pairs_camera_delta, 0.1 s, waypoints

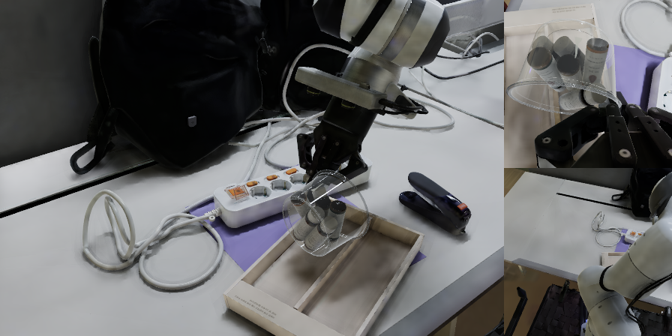R 93 41 777, -44 89 7, -70 -40 60, 6. Camera 544, 0 -84 -55

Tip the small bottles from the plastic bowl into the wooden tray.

position x=-13 y=+5 z=+6 rotation rx=-6.4 ry=-3.9 rz=+5.9 grip=-6
